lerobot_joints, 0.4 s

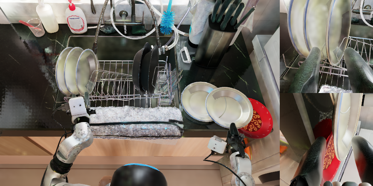R joints 10 -61 -10 -7 -30 1 23, 324 -322 54, 91 -2 -41, 41 1 91, 31. L joints -12 42 6 -37 -65 44 57, 350 260 137, 92 35 -18, 36 -93 -3, 30. Camera -5 -7 864, 48 6 -88, 13 -99 1
{"right_j1.pos": 9.8, "right_j2.pos": -61.3, "right_j3.pos": -9.9, "right_j4.pos": -7.0, "right_j5.pos": -30.2, "right_j6.pos": 0.6, "right_j7.pos": 22.7, "right_grip.pos": 40, "left_j1.pos": -11.7, "left_j2.pos": 42.2, "left_j3.pos": 6.1, "left_j4.pos": -37.0, "left_j5.pos": -64.9, "left_j6.pos": 43.9, "left_j7.pos": 57.0, "left_grip.pos": 39}

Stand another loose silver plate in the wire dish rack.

{"right_j1.pos": 3.7, "right_j2.pos": -61.3, "right_j3.pos": -5.4, "right_j4.pos": -2.8, "right_j5.pos": -31.7, "right_j6.pos": 0.5, "right_j7.pos": 23.0, "right_grip.pos": 40, "left_j1.pos": -11.6, "left_j2.pos": 42.1, "left_j3.pos": 6.0, "left_j4.pos": -36.8, "left_j5.pos": -65.7, "left_j6.pos": 44.6, "left_j7.pos": 57.4, "left_grip.pos": 40}
